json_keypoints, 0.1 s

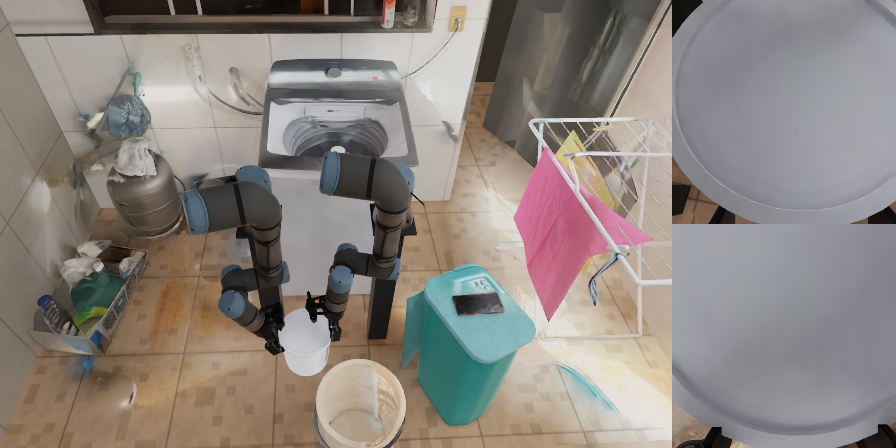R -353 -3 640, -1 11 -99, 98 19 1, 88. L -387 166 638, 8 -44 -90, -98 -18 -1, 88. Camera -1206 22 2107, 68 -3 -73, -3 -100 1
{"right": {"points": [-352.2, -16.9, 759.7, -406.3, -13.5, 639.9, -300.6, 6.5, 641.0]}, "left": {"points": [-396.5, 218.1, 745.5, -439.5, 156.2, 637.7, -333.6, 175.2, 638.3]}}

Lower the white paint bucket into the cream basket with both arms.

{"right": {"points": [-369.5, -33.3, 762.6, -424.6, -28.7, 643.2, -318.8, -8.8, 643.7]}, "left": {"points": [-412.4, 195.8, 750.3, -455.3, 135.0, 641.9, -349.8, 154.9, 642.1]}}
